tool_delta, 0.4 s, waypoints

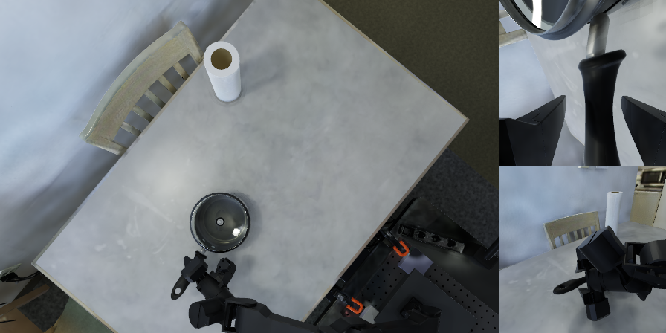R -167 969 -248, -64 62 46, 28 74 -61, 48. Camera 1054, 0 100 3, 100 0 0

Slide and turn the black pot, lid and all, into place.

R501501493500500500498
